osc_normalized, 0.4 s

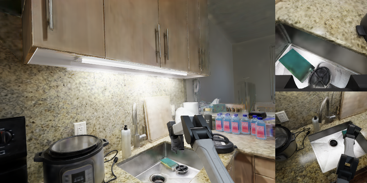R 423 -449 147, 23 -73 -65, -92 -39 10, 34. Camera -46 402 576, 71 -71 1, -71 -71 -4

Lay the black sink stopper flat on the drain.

[-0.010, 0.014, -0.109, 0.087, -0.062, -0.062, 0.08]
